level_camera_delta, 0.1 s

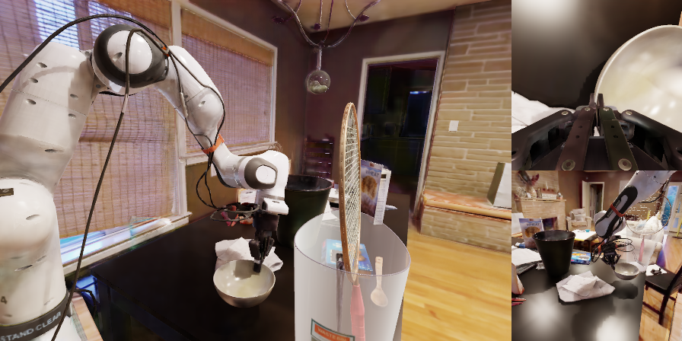R 14 432 670, -16 95 -28, -47 -32 -82, 4. Camera 531, 0 20 98, 100 -2 0

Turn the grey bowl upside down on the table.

R500503500500500500496
